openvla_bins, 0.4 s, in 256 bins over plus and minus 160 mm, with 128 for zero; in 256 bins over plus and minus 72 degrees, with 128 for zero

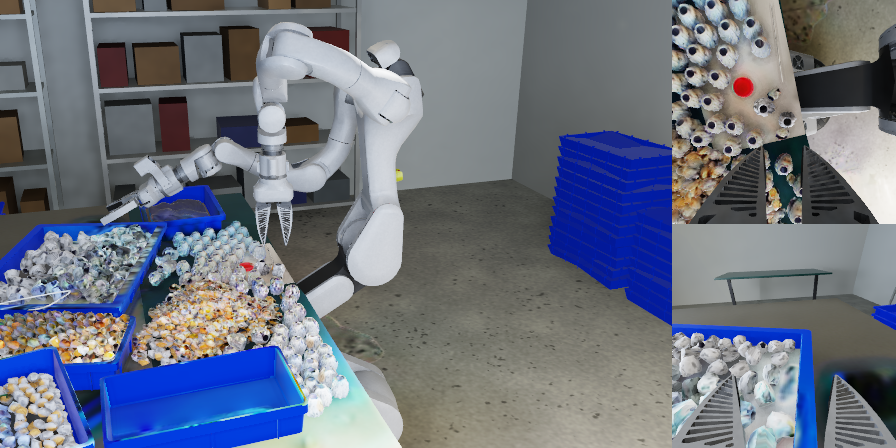R -683 -29 2114, -87 49 0, -17 -31 94, 119. L -164 41 1898, -1 94 34, 100 -3 9, 48. Base. Camera 816, 0 -94 -34

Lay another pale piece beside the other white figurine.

done
